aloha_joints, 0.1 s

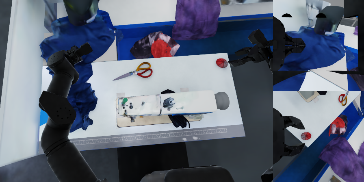R joints -70 -62 70 -65 -27 41 62, 569 -484 103, 24 24 -94, 70 -71 0, 69. L joints 88 144 48 -44 49 15 -14, 723 445 57, 66 18 -73, -66 -33 -68, 0. Camera 240 121 948, 21 -3 -98, -8 -100 1
[1.544, 2.513, 0.836, -0.766, 0.861, 0.263, -0.242, 0.00, -1.219, -1.083, 1.217, -1.130, -0.464, 0.719, 1.091, 0.64]

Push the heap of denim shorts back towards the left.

[1.545, 2.512, 0.837, -0.770, 0.864, 0.262, -0.243, 0.00, -1.219, -1.083, 1.217, -1.130, -0.464, 0.719, 1.091, 0.65]
